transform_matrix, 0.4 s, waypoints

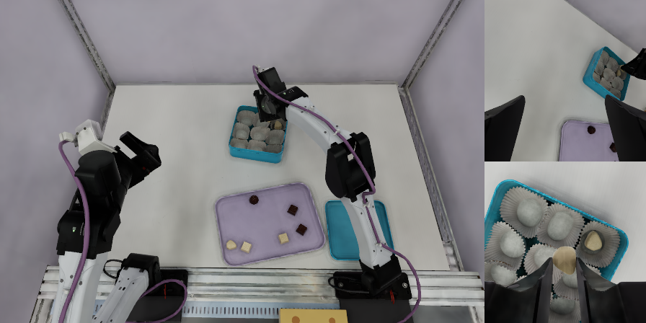R 520 -26 99, 62 16 -77, 26 -97 1, 24. L 231 290 311, 92 10 -37, 27 -85 46, 86. Camera -160 18 965, 50 3 -86, 2 -100 -3
right matrix: 0.742 0.259 0.619 0.520 0.207 -0.966 0.156 -0.026 0.638 0.012 -0.770 0.099; gripper: 0.024
left matrix: 0.271 0.272 0.923 0.231 0.522 -0.847 0.096 0.290 0.809 0.456 -0.372 0.311; gripper: 0.086

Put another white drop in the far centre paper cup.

right matrix: 0.712 0.299 0.636 0.542 0.218 -0.954 0.205 -0.015 0.668 -0.007 -0.744 0.104; gripper: 0.014
left matrix: 0.271 0.272 0.923 0.231 0.522 -0.847 0.096 0.290 0.809 0.456 -0.371 0.312
